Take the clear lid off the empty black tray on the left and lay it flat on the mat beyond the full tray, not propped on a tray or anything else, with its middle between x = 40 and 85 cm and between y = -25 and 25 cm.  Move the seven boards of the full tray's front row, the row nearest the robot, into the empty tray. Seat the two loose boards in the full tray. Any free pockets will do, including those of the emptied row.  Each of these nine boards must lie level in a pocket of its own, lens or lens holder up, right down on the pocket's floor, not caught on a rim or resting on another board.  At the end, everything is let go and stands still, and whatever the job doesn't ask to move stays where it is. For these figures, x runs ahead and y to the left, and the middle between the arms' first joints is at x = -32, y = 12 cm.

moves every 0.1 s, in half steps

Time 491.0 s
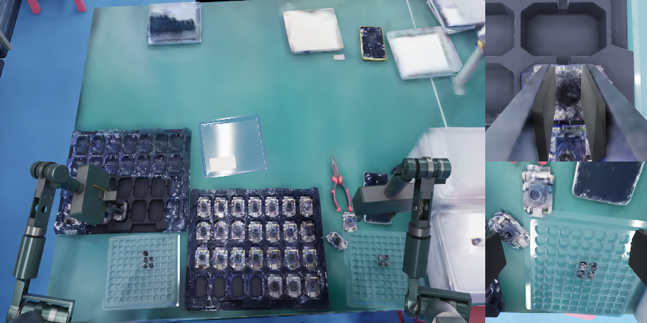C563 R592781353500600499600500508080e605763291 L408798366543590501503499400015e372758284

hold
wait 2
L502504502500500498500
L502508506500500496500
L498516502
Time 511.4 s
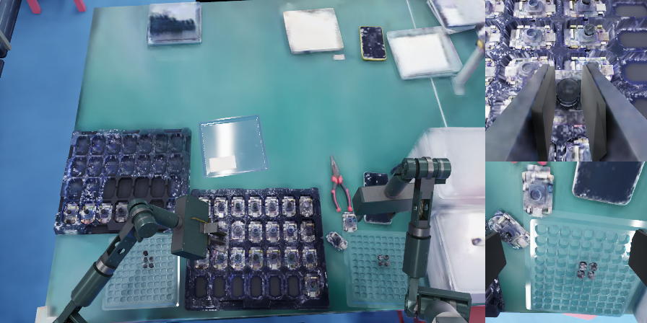C563 R592781353500600499600500508080e605763291 L484788340563578499500498400015e394766277

L357552586498500508490e433480522
L331542595498498504504e426474526
L325524594e427470524
L337506583502496496490e433468522
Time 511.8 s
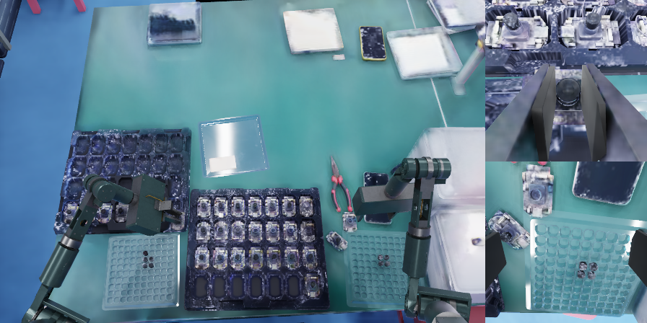C563 R592781353500600499600500508080e605763291 L449796359562579498500498400015e380761282

L366488567504494492504e445474515
L418490540504494496500e468484506
L467494516e486494503
L494498502500500500490
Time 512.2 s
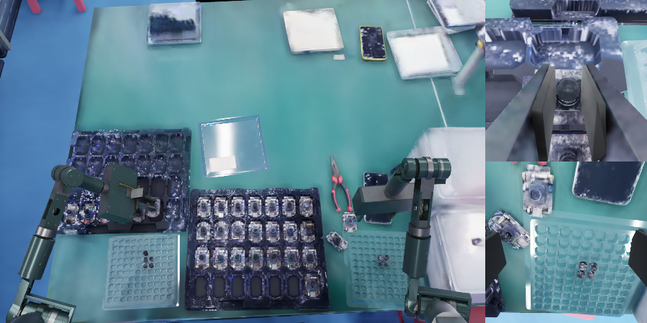C563 R592781353500600499600500508080e605763291 L434794367564577502503500400015e373758284

L500500500500500500504
hold
L500500500500500500490
L500512502500502496504
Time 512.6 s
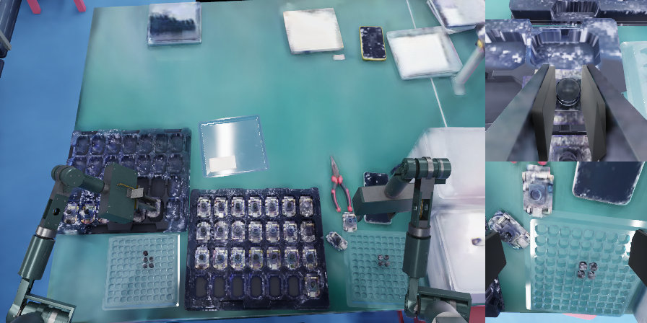C563 R592781353500600499600500508080e605763291 L434794367564577501502500400015e373758284

L502524502498502494500
L500518500
L500516500
L500520502502500502500
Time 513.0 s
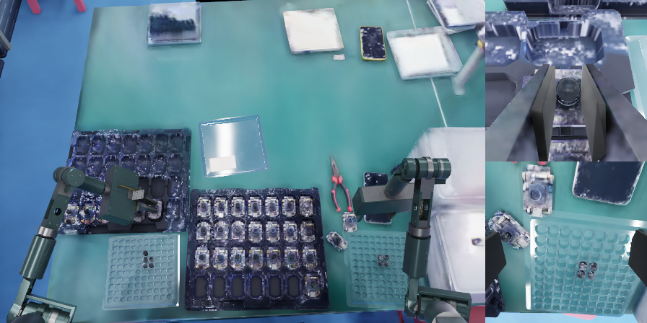C563 R592781353500600499600500508080e605763291 L434798367566576500501499400015e373758284

L498518500
L500516498
L500518500
L500516500500500500490
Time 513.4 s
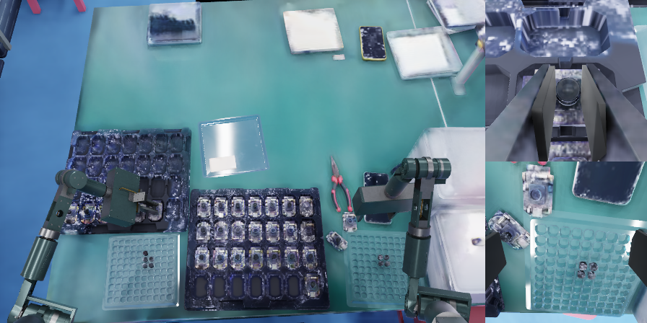C563 R592781353500600499600500508080e605763291 L434802367565576501502499400015e373759283

L500512500
L500508500500500500504
L500504500500500500517
L500502500500500500516
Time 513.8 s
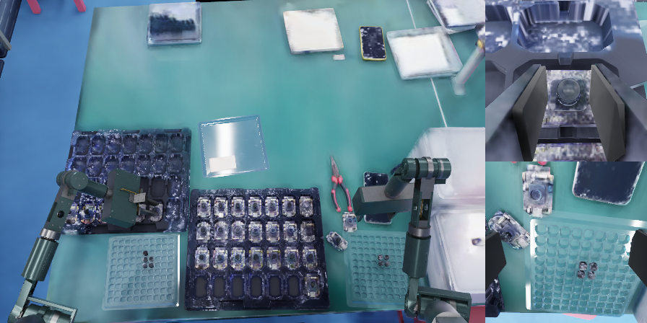C563 R592781353500600499600500508080e605763291 L434803367565576501502499400026e373759283

L500500500500500500505
hold
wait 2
L500488500
L498476498498500500500
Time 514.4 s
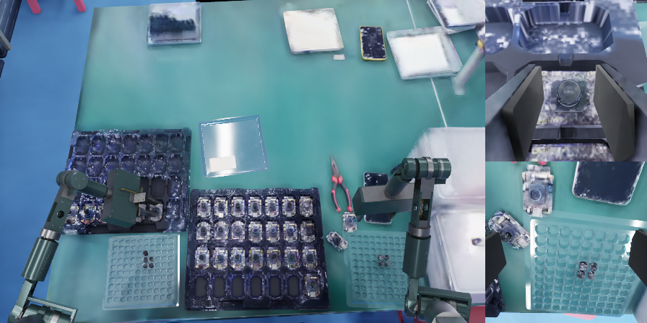C563 R592781353500600499600500508080e605763291 L434802367565576500502499400031e373759283

L496476500
L500476502
L500474500
L500482500
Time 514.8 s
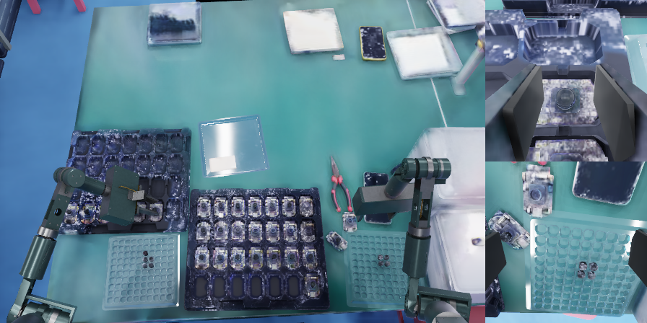C563 R592781353500600499600500508080e605763291 L434798366565576500501499400031e373758284

L498492502
hold
hold
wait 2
L520504493e508506496
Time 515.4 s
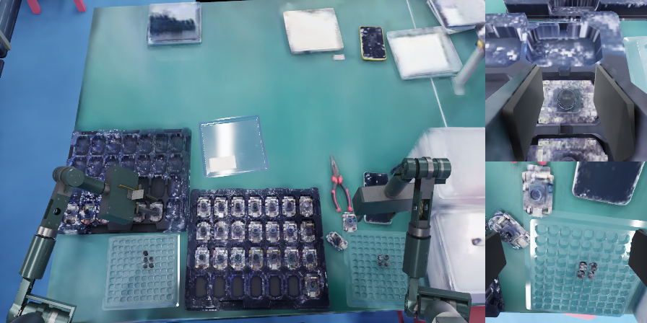C563 R592781353500600499600500508080e605763291 L434797367565576500502499400031e374759284

L572512474498500504500e527514491
L635514447496502506500e551524487
L687502422e573532482
L716480404500504496500e584534475
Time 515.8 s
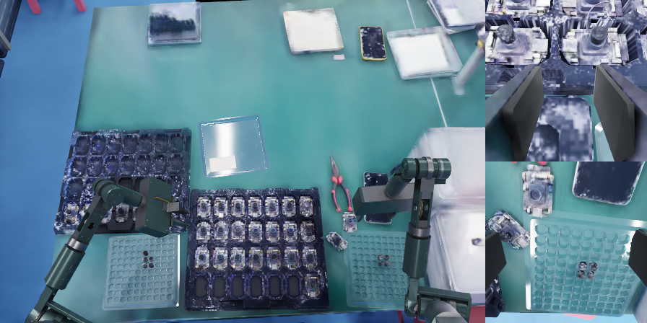C563 R592781353500600499600500508080e605763291 L464798355563578499502497400031e384763281

L716456392503504488500e586528471
L698432393505504484500e580524470
L655430406503502484500e565516476
L591452441501500488500e539508484
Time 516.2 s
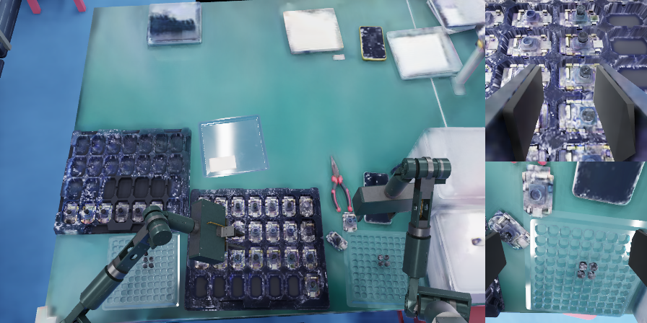C563 R592781353500600499600500508080e605763291 L502785335571571500500500400031e399768276

L533480476e516504493
L504498494
hold
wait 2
L529512492e514500499
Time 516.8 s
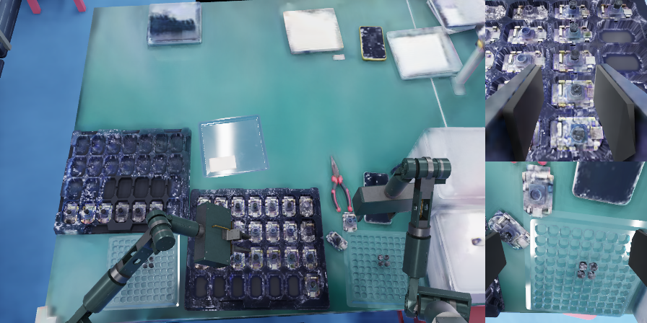C563 R592781353500600499600500508080e605763291 L505784333571570501501500400031e403768274

L602542466496498498500e549502487
L676566428494500496500e588502475
L702566399498502494500e602498468
L688542392504504492500e594492467
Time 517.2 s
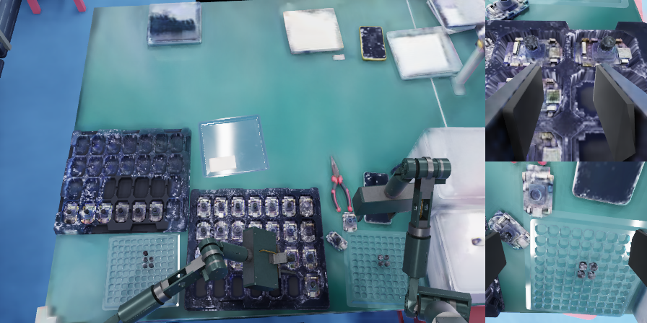C563 R592781353500600499600500508080e605763291 L540796318574568500501499400031e417768270

L625520421504506494500e563492477
L548506463e527496489
L508500494
hold
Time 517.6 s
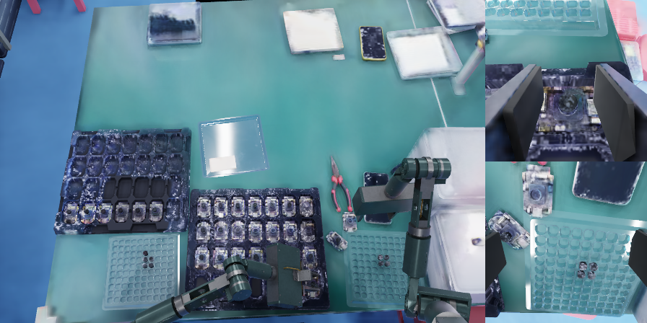C563 R592781353500600499600500508080e605763291 L551797311575566500499500400031e424767267

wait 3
L500512500
L498524500
L498518500
L500512498
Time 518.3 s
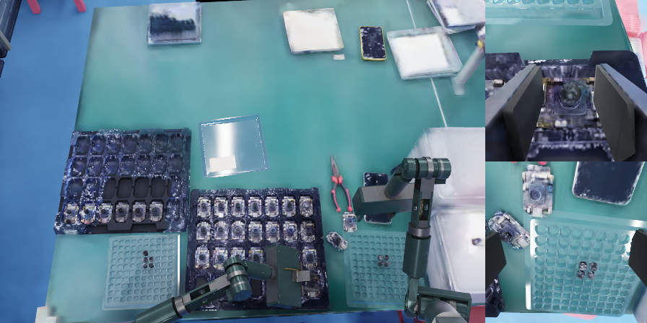C563 R592781353500600499600500508080e605763291 L551801311575566500499500400031e424767267

L502512498
L502510500
L502508500
L500504500500500498478
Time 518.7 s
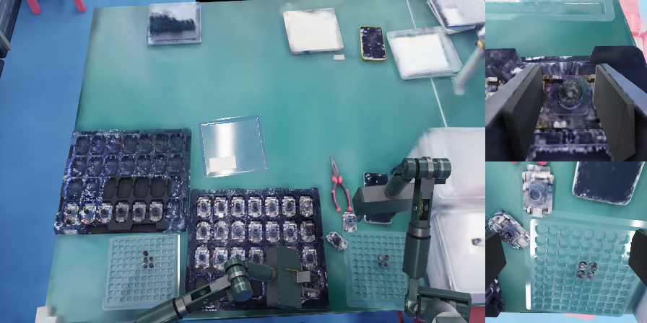C563 R592781353500600499600500508080e605763291 L551803311575566500499500400024e424767267

L500500500500500498478
L500500500500500500493
L500500500500500500495
L500500500500500500495
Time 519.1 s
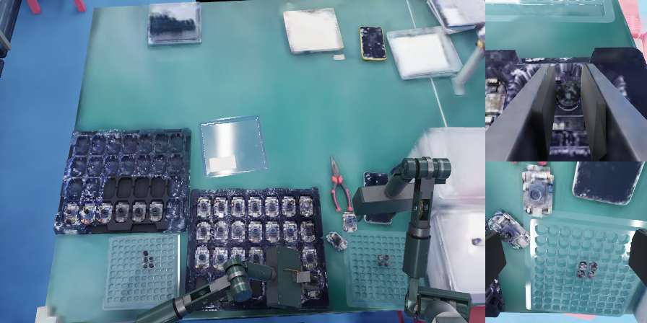C563 R592781353500600499600500508080e605763291 L551803311576565500500500400015e424768267

L500500500500500500495
L500488500500500502504
L498476500
L498480502
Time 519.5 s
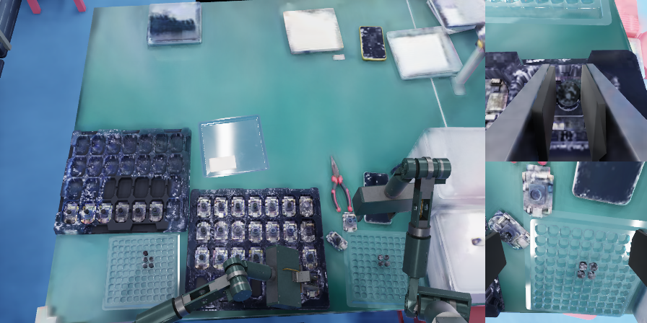C563 R592781353500600499600500508080e605763291 L551801311575566500500500400015e424767267

L500482502
L500476500e510498497
L502480500e508498496
L502480500
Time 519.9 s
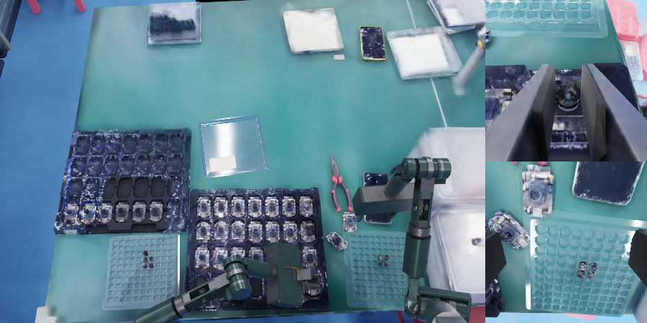C563 R592781353500600499600500508080e605763291 L551796311575566499499500400015e425767267

L500476500
L500482500
L500492500
hold
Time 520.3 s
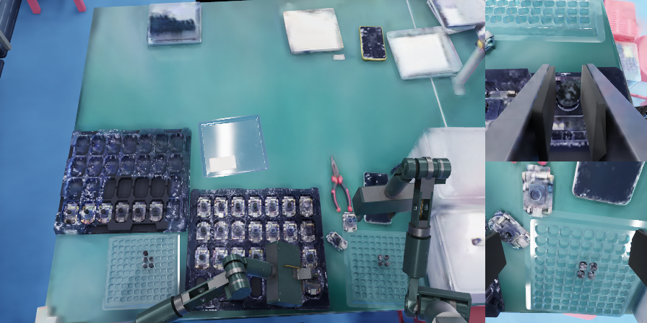C563 R592781353500600499600500508080e605763291 L551794311575566499500500400015e425767267

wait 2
L485502511e494500504
L442504543496498504500e475504509
L387502580494496506500e455508516
L348490602494496504500e437508519
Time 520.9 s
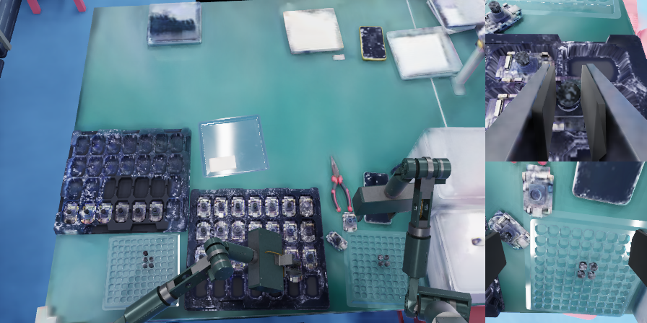C563 R592781353500600499600500508080e605763291 L534793322573568498501496400015e419768269

L320476608e429506520
L310458606502498498500e425504518
L323450586506498496500e431500516
L360454560508498498500e445498511
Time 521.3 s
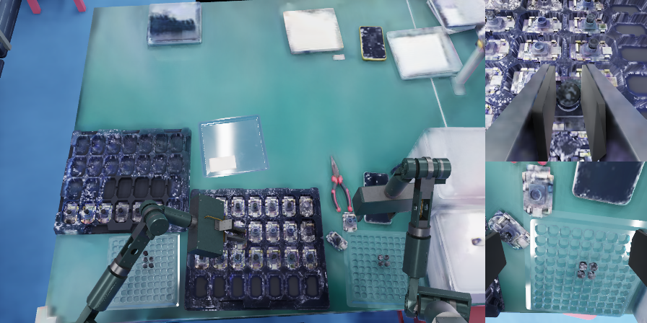C563 R592781353500600499600500508080e605763291 L500786340574567499501497400015e405769273

L412468535506500498500e465498508
L465488516e488498503
L494498504
hold
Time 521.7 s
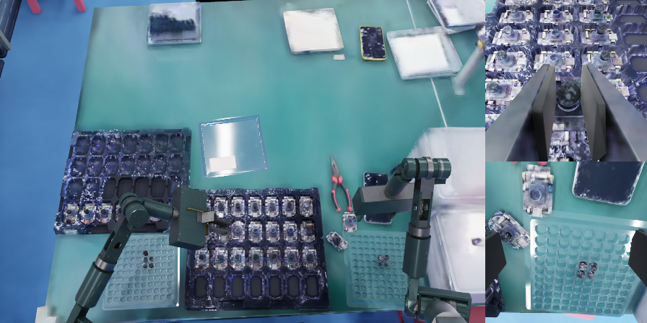C563 R592781353500600499600500508080e605763291 L489782345575566501501500400015e401768274

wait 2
L481512513e494498504
L436538543500500506500e477494515
L382562574500500508500e461486526
L347564590e450480531
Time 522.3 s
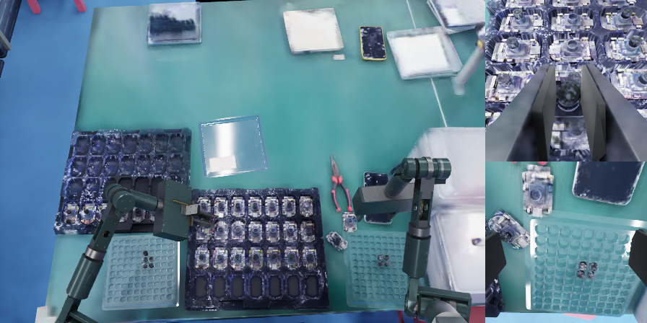C563 R592781353500600499600500508080e605763291 L472791355573568500500500400015e396766277

L343552581498496500500e450478531
L360530568500494496500e456478528
L414512541e473486517
L465502516e487492509
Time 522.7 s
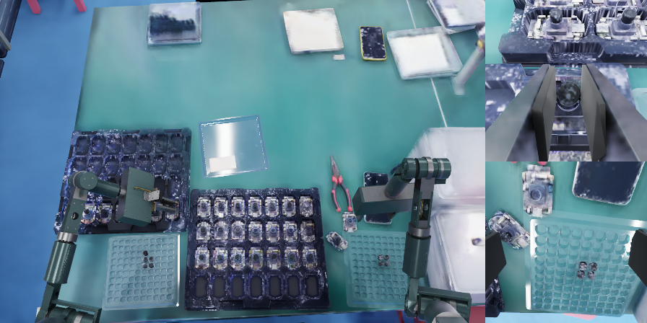C563 R592781353500600499600500508080e605763291 L448797367574567502503500400015e388763282

L494500504
hold
hold
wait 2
L500508500500500498500
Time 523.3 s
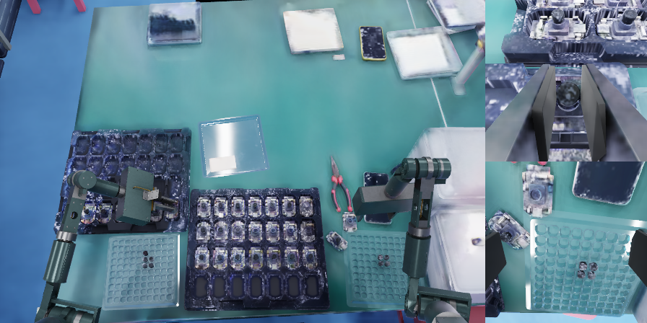C563 R592781353500600499600500508080e605763291 L448797367574567502502500400015e388763282

L502514500500498496500
L502518498
L500520496500500502500
L500510498
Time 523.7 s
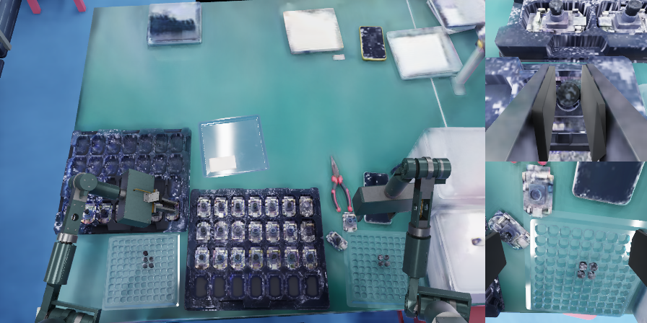C563 R592781353500600499600500508080e605763291 L447800367575567502503500400015e388763281

L500510500
L500516500
L500512500
L500506500
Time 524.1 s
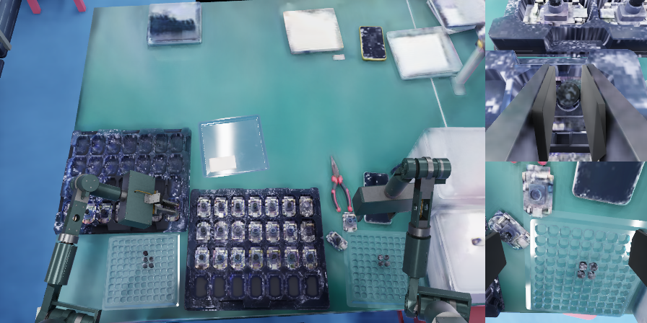C563 R592781353500600499600500508080e605763291 L447802367574567502503500400015e388764281

L500506500
L500504500500500500517
L500500500498500500517
L500500500500500500506
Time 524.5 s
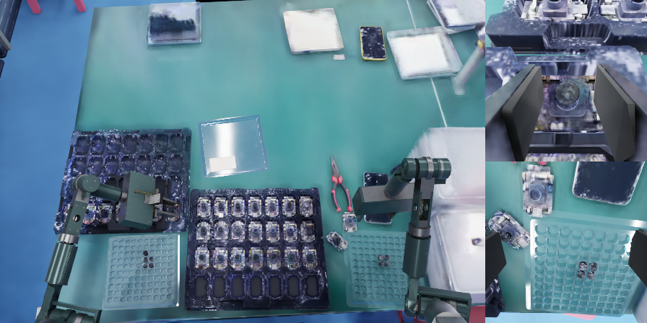C563 R592781353500600499600500508080e605763291 L447803367574567502503500400031e388764280

hold
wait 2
L500488500
L500476500
L498480500498500500500
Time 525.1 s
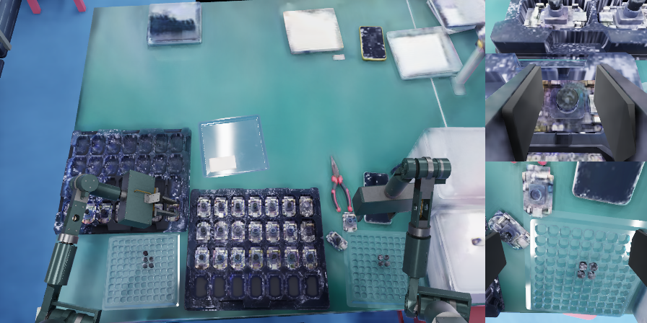C563 R592781353500600499600500508080e605763291 L448801367574567502503500400031e388764281

L500480500
L500474500
L500482502
L500494502
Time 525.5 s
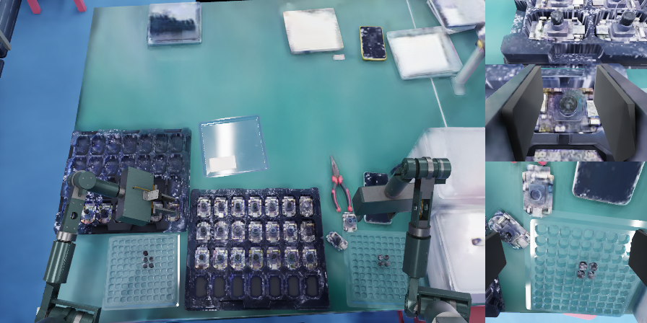C563 R592781353500600499600500508080e605763291 L448797367574567502503499400031e388763282

hold
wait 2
L498468494e498500500
L491406477e494498502
L484368461e492498502
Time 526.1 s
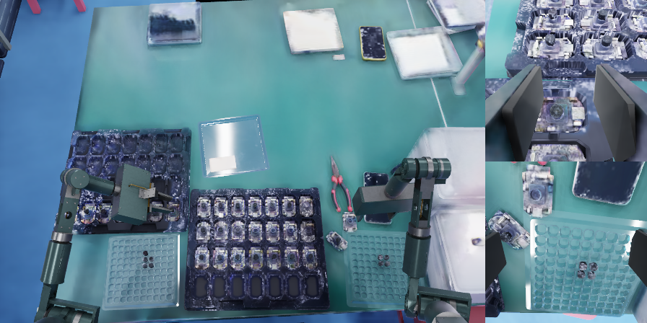C563 R592781353500600499600500508080e605763291 L447788364574567501503498400031e387763282

L486398465e494498502
L493456486e496500500
L498492498
hold
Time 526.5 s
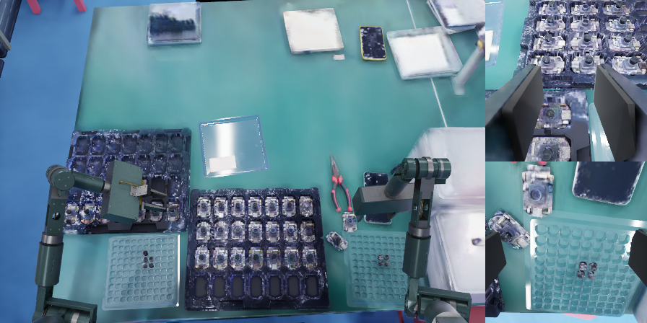C563 R592781353500600499600500508080e606763291 L446773360575566502503500400031e386762282

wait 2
R496498506502494500500e504498502
R487492519506476498500e514492509
R472488533512454497500e527484516
R460484542516434495500e543474520
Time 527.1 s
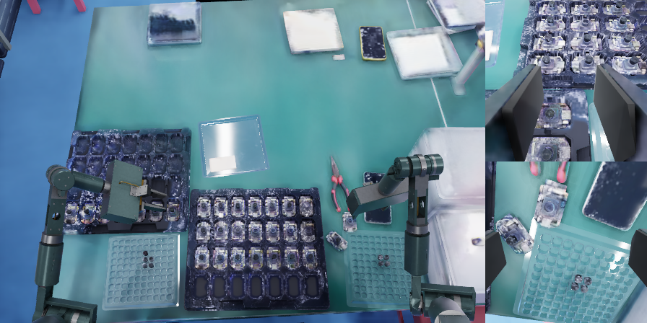C563 R587779358500600506594498534080e609761293 L446773360575566502503500400031e386762282

R450486539516418493500e555466525
R442492529512410493500e561458527
R441502515509402490500e569450528
R446512497507402490500e573444522
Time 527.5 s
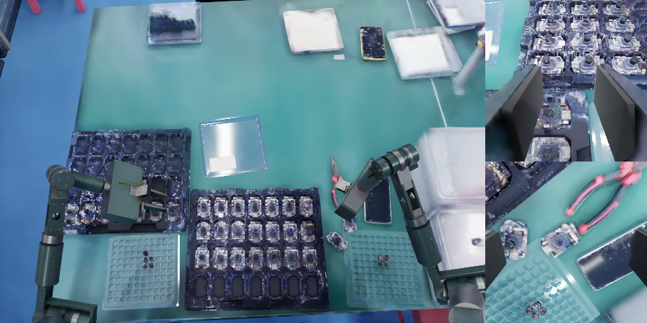C563 R573778363497599515549489587080e623752298 L446773360575566502503500400031e386762282

R457526478500406492500e577438518
R474536461494412494500e573438512
R491542447490420495500e572436506
R503544440488434497500e564438502
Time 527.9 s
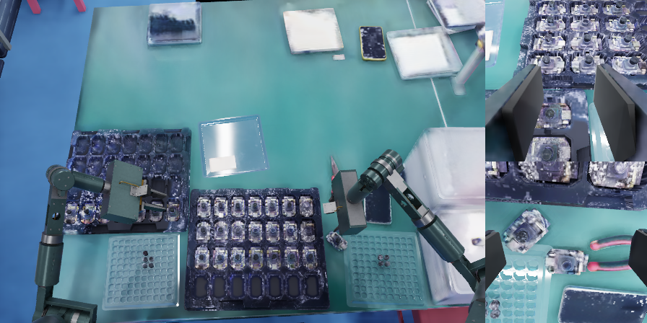C563 R567786354491599507486492599080e638739300 L446773360575566502503500400031e386762282

R515540443486446499500e556444499
R519532451488458499500e544454496
R518522461492472500500e534464496
R511512477494486502500e518480497
